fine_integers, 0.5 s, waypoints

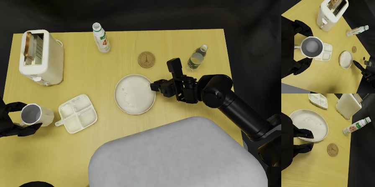R 418 -53 52, 39 48 -78, 48 -83 -27, 19. L 263 440 174, 30 -40 -87, -80 -60 0, 80. Camera 150 22 891, 25 -1 -97, -4 -100 0
41832,-5280,5190,-25727,-5671,-7173,1861,26285,43960,17410,25311,-12750,6729,8003

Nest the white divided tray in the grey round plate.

41070,-6258,7731,-25687,-5662,-7294,1952,26261,43960,17410,25299,-12758,6733,3905
